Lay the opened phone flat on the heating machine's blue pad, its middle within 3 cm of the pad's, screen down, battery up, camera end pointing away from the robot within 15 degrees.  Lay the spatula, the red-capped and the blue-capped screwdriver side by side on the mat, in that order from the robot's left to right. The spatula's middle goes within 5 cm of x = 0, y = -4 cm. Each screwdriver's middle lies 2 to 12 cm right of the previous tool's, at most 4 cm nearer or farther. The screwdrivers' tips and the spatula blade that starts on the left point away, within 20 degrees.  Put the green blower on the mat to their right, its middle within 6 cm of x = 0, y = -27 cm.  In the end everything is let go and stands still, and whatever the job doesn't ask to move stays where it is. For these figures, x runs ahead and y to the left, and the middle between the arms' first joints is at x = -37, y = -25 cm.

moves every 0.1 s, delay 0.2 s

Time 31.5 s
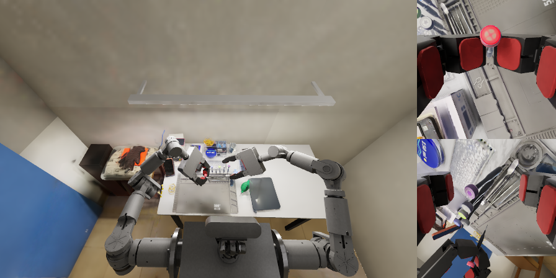C551 R538781401441578519540549422106e630658328 L493779377534594496440518422002e406705344

L475515470515547518499e523506501
L478509479512542516499e521505500
L483504486510535513499e518504499
L488501491507526509499e513504499
L493500495504516506499e508502499
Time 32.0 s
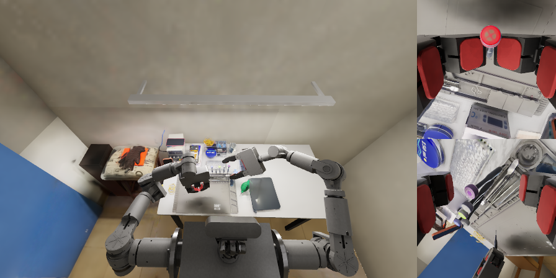C551 R538781401441578519540549422106e630658328 L481786363504600506400504493002e416708344

L497500499502506502499e503500500
hold
hold
hold
hold
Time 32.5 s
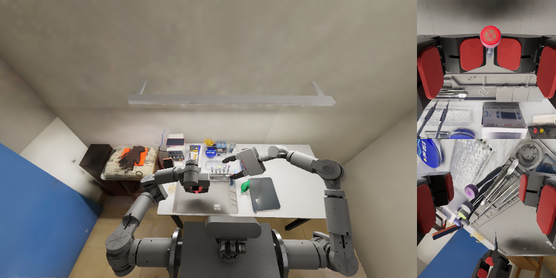C551 R538781401441578519540549422106e630658328 L479787361500600509400500508002e419709344

L500506500
L500511500
L500512500e509522494
L500511500e512526492
L500511494
L500510490
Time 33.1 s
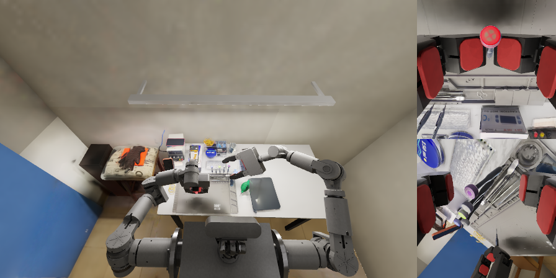C551 R538781401441578519540549422106e630658328 L479791362500600509400500507002e420715342

L500506492e507514494
L500506492e508515493
L500509491
L500507493
L500508494
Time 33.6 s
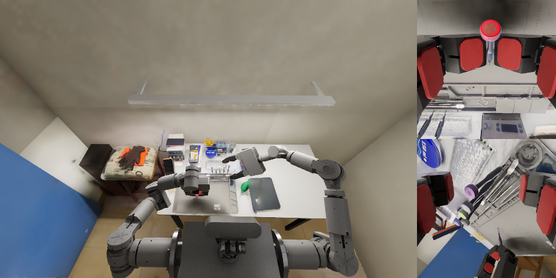C551 R538781401441578519540549422106e630658328 L479795358501600510400500507002e422723339

L500510493
L500507494e505512494
L500508494e505513493
L500511493
L500508496
